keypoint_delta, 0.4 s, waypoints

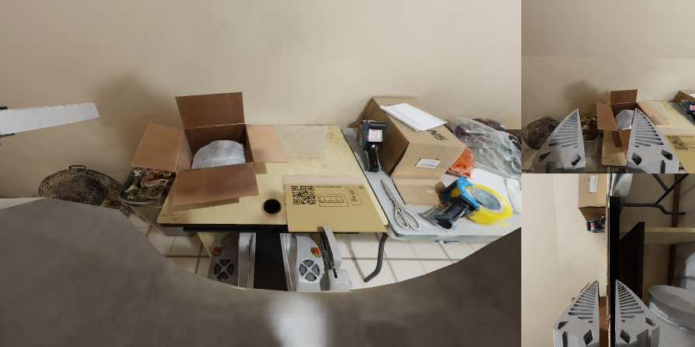R 195 542 275, 1 1 100, 0 100 -1, 35. L -311 134 258, -1 35 94, 100 -2 1, 119. Base. Head 0 45. Camera 550, 0 71 70, 100 0 0

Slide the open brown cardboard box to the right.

R500501492500495499500504499 L500500500 B500500500 E500500
